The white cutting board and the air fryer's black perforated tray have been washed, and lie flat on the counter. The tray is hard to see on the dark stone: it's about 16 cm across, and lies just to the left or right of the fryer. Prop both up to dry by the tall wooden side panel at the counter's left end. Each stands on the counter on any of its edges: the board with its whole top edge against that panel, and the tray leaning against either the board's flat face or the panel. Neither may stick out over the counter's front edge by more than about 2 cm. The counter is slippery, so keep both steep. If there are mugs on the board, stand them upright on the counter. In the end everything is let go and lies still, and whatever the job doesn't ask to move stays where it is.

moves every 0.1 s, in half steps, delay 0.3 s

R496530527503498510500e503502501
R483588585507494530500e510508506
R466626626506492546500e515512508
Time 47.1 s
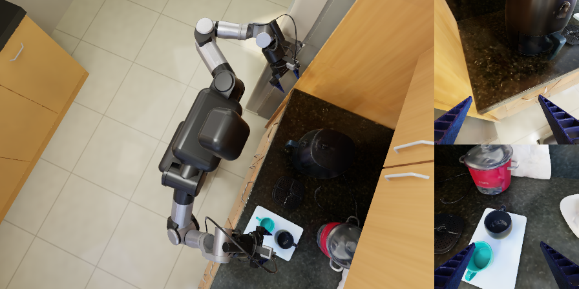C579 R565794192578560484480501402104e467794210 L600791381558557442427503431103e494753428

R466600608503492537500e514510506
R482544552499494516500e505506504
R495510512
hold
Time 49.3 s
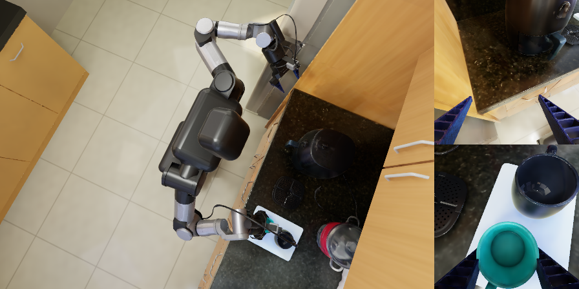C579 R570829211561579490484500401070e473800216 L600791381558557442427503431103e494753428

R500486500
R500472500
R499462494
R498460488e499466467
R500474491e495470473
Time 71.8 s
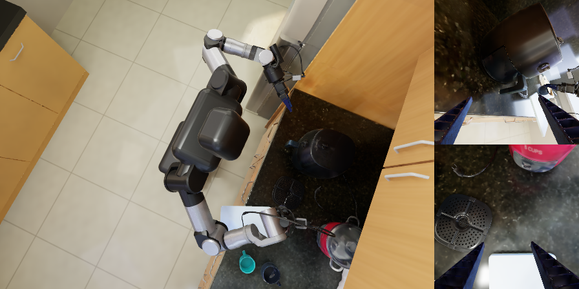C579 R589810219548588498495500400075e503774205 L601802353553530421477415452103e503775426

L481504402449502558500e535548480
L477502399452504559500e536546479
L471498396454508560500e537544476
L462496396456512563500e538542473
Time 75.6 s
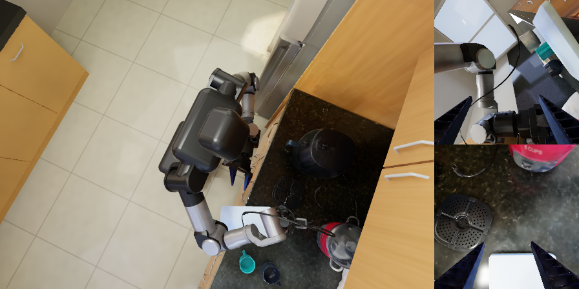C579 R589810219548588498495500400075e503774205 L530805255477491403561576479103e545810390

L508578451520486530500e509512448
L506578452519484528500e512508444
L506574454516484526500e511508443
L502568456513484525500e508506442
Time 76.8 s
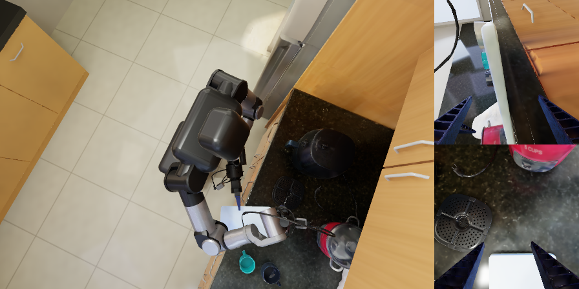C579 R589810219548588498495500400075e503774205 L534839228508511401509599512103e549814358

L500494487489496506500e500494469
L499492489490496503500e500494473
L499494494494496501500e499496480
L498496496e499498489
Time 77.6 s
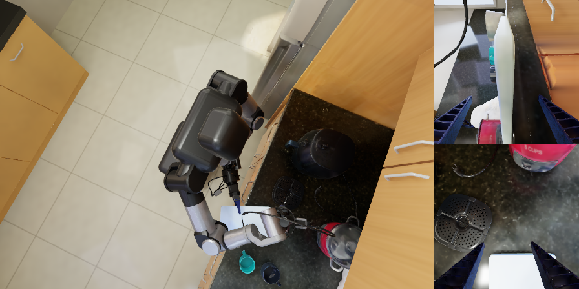C579 R589810219548588498495500400075e503774205 L533837223515500401500600500103e549812346

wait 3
L500500500498500501460
L500500500498500501460
L500500500500500500460
L500498500500500500460
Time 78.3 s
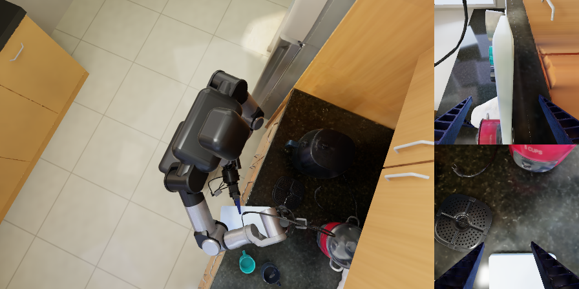C579 R589810219548588498495500400075e503774205 L533838223515500401500600500097e549812346

L500498500500500500460
L502500499500500500460
L502500499500500500474
L500500500500500500487
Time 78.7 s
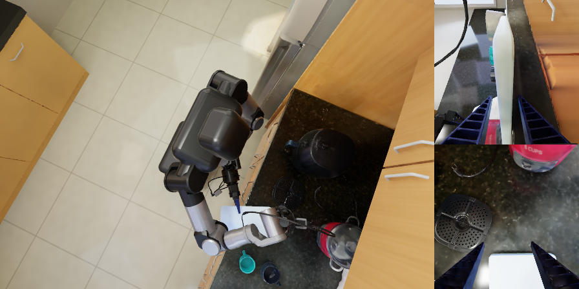C579 R589810219548588498495500400075e503774205 L533837223515500401500600500034e549812345

L500498500500500500487
L500500500500500500487
L499484503
L497468508
L490442521
L484424531
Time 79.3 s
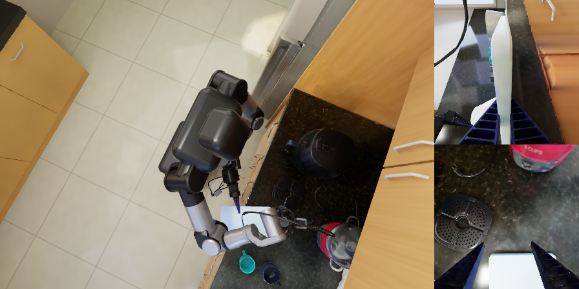C579 R589810219548588498495500400075e503774205 L533837223515500401500600500014e549812346

L488444520
L494474505
L500492500
L500492500
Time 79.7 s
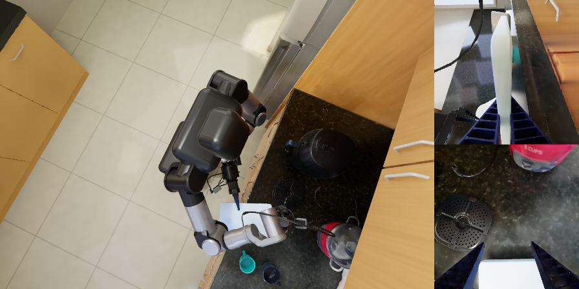C579 R589810219548588498495500400075e503774205 L532829228515501401500600501014e552811351

L500492500
L500492500
L499492498
L500494500
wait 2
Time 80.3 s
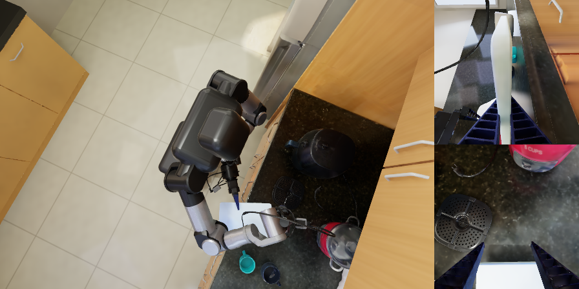C579 R589810219548588498495500400075e503774205 L532827228515501401500600501014e553811351

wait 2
L511498508499498498490e501502511
L543494534497490490490e500506538
L582488572498478479490e496510579
L612484611500468469490e489508614
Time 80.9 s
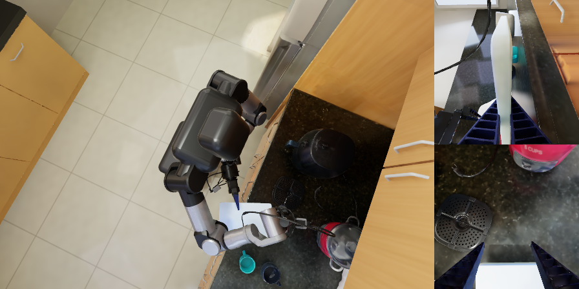C579 R589810219548588498495500400075e503774205 L532827228516500401500600500014e553812353

L625472645501462459490e479498642
L619462673507460449490e468482659
L601448686513460442490e459462663
L573430683516466435490e457440655
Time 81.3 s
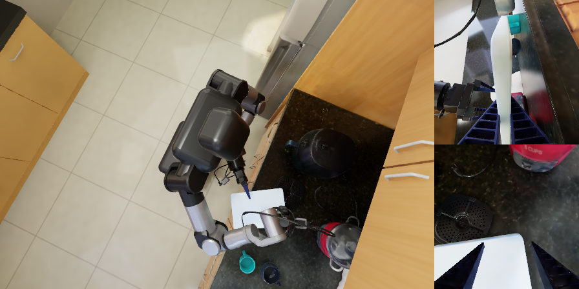C579 R589810219548588498495500400075e503774205 L550823246531494405520598500014e551812370

L541420666520472435490e457424639
L514418639522478439490e462416617
L493422603521486449490e470420590
L487438570517492459490e480432562
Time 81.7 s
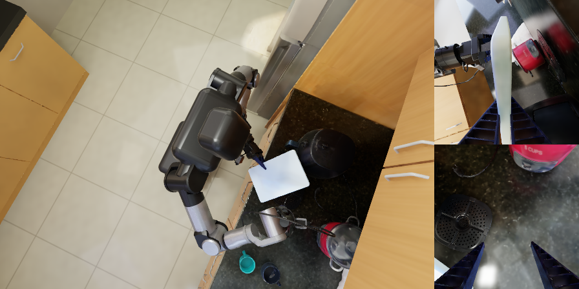C579 R589810219548587498495500400075e503774205 L568811282550483415560578520014e544804401

L489462540509496478490e489458535
L497486515503498492490e496484513
L500498504
hold
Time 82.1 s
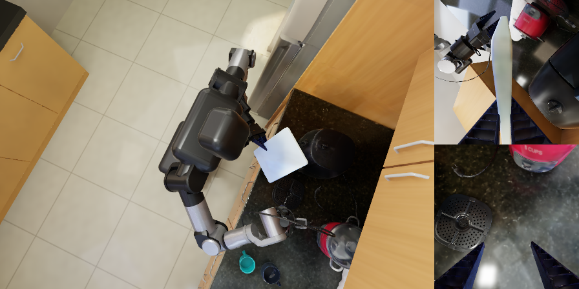C579 R589810219548587498495500400075e503774205 L567797301550477416580549534014e539790418

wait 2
L514496518498492496490e491496505
L545486565497472486490e467490515
L566476623496452471490e441480526
L560466663498442461490e423470529
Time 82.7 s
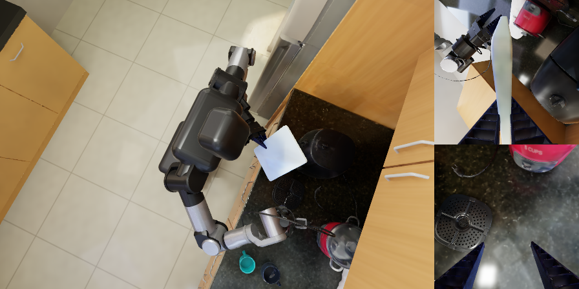C579 R589810219548587498495500400075e503774205 L567796303550476417581547535014e537787420

L535464671501444459490e418462529
L508466647506454463490e431462523
L495478595508472476490e455472512
L498494539504488491490e480486506
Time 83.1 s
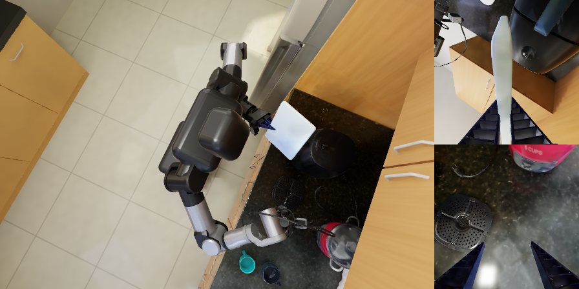C579 R589810219548587498495500400075e503774205 L578789329567460438574530560014e526783424

L500502509
hold
hold
hold
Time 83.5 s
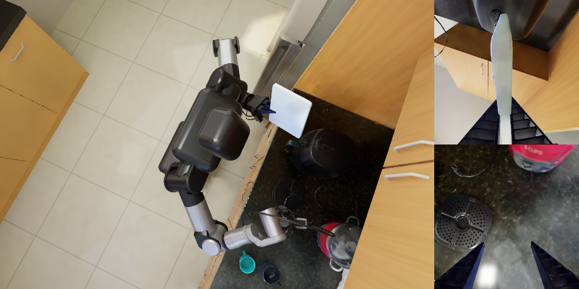C579 R589810219548587498495500400075e503774205 L578785345570451448566518573014e518778427

L513516507502498504490e504500500
L542550521509496509490e516500501
L584588544519492515490e532498501
L620608575525484518490e544494502
L642602609526478516490e550492501
L650578632524472512490e549490499
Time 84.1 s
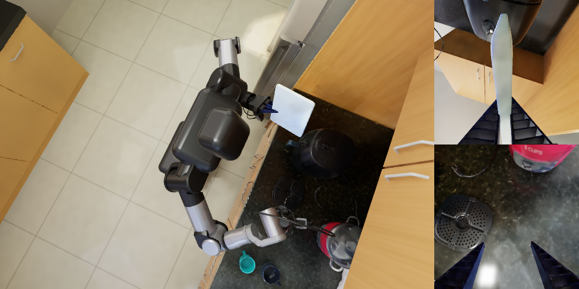C579 R589810219548587498495500400075e503774205 L584792348574457448563518575014e520778427

L644546639519468506490e546488498
L616516624513472502490e538490499
L574498581508482498490e524492499
L531494534504492498490e511496499
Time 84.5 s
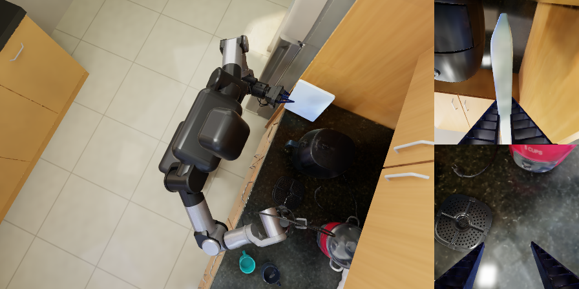C579 R589810219548587498495500400075e503774205 L612811372587474457547512587014e529777427

L508496507
L504498503
L502498504
L502498504
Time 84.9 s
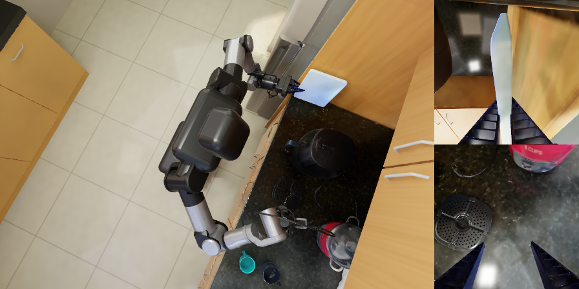C579 R589810219548587498495500400075e503774205 L625812385591476465537509592014e533776427

L504498503
hold
hold
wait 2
L501502502
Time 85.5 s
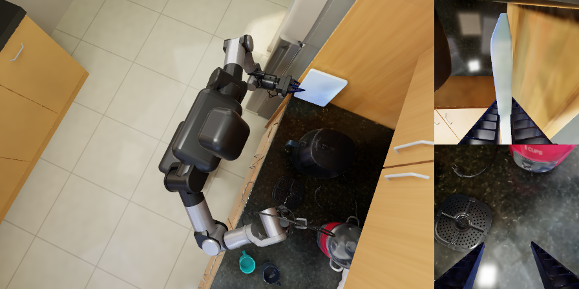C579 R589810219548587498495500400075e503774205 L625812385591476466537508592014e533776427

L500504504
L500506504501502502490
L499508503
L499508503e479512499
L499508503e477516499
L500506509
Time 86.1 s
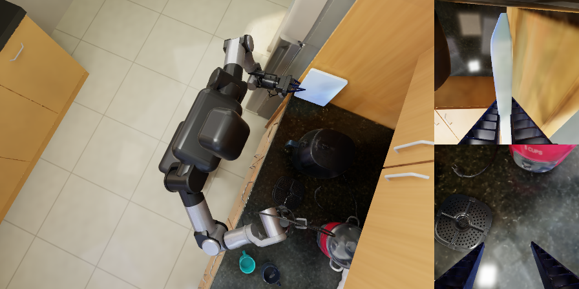C579 R589810219548587498495500400075e503774205 L625813386591477465537508592014e533776427

L501506506
L498508501
L500500500
L500500500
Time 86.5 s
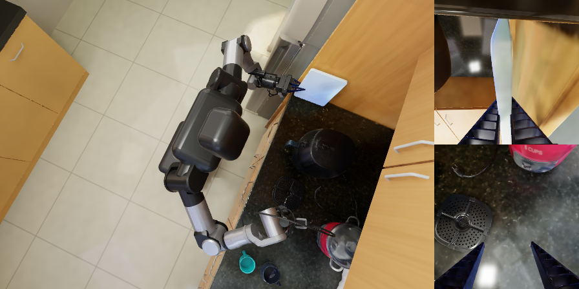C579 R589810219548587498495500400075e503774205 L626814387591477465538508592014e531778427

hold
hold
hold
L498504501
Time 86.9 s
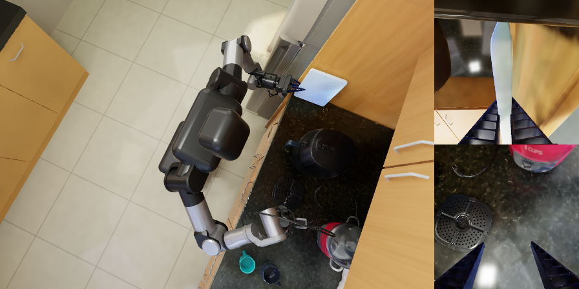C579 R589810219548587498495500400075e503774205 L626814387591477465538508592014e531778427

L497506499
L497508499
L496508497
L496506497
L499506498e483510498
L499508498e482512496
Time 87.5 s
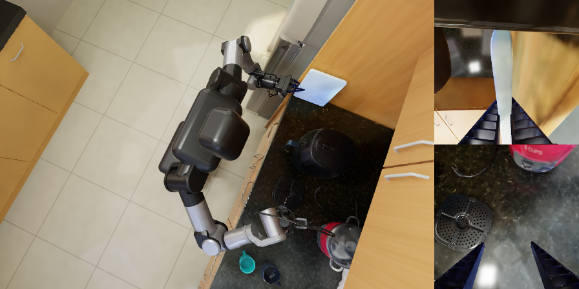C579 R589810219548587498495500400075e503774205 L625815387591477465538508592014e531779426

L499508503
L499508503
L498510501
L498512501
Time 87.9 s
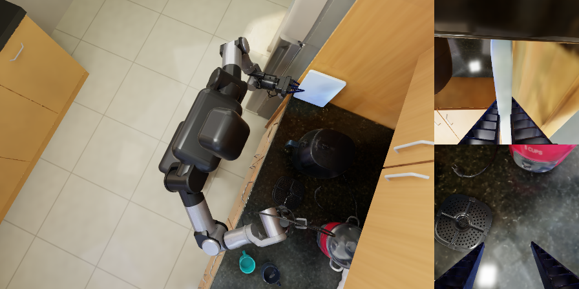C579 R589810219548587498495500400075e503774205 L625816386591477465538508592014e529781425

L500500500500500500490
hold
hold
hold
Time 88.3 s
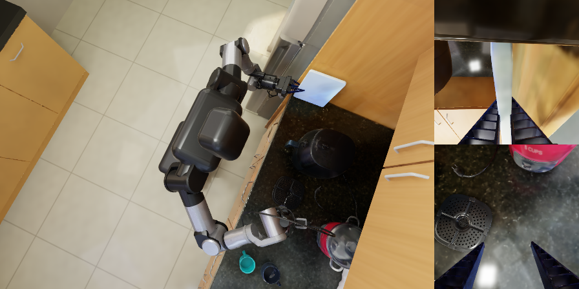C579 R589810219548587498495500400075e503774205 L626816386590476465538508592014e529782425

L500502500500500500514
L500502500500500500505
hold
L500506504
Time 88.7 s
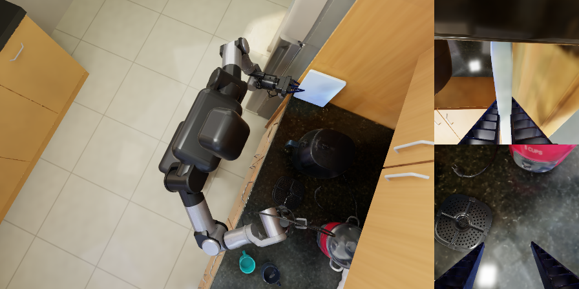C579 R589810219548587498495500400075e503774205 L626816386590476465538508592015e529782425

L499506503
L498504501
L498504501
L489506506
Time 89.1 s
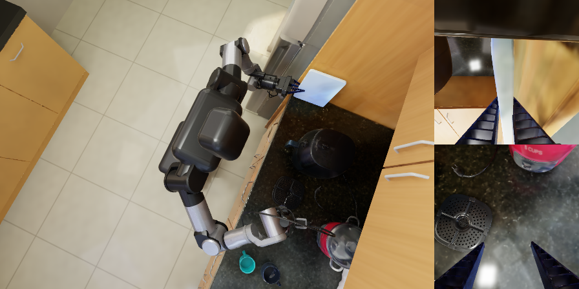C579 R589810219548587498495500400075e503774205 L626815386590475465538508592018e529782425

L479510511
L472510512
L472508512
L475506508
L489504513e477508499
L502502517e480510497
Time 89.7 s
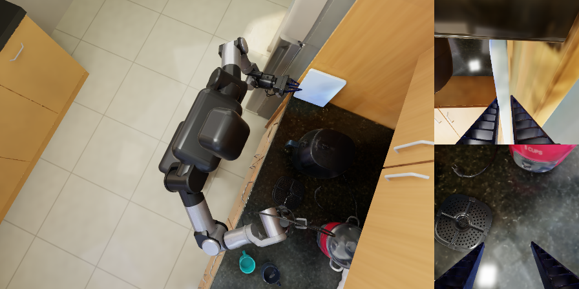C579 R589810219548588498495500400075e503774205 L622817389591476465538508592018e527782425

L490486521
L473474517
L453456518
L439444518
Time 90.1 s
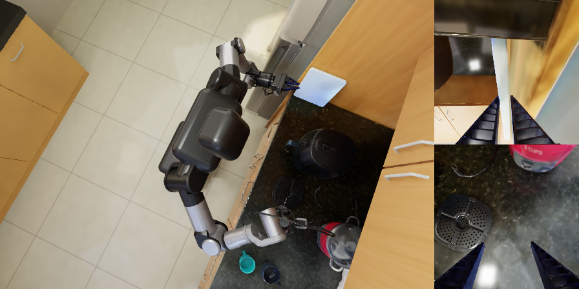C579 R589810219548588498495500400075e503774205 L620818392591476465538508592018e523781426

L460466510e464464512
L488490499e478494500
L501496497
L500496496
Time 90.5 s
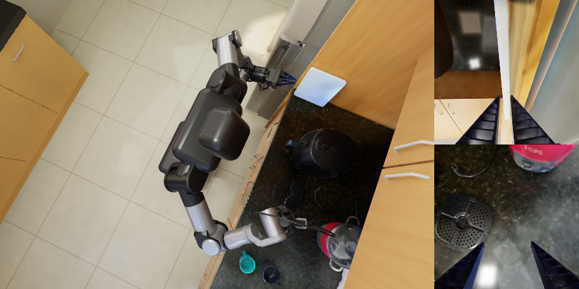C579 R589810219548588498495500400075e503774205 L611810396591476465538508592018e519773429

L498498496
hold
hold
L469474500500500500532
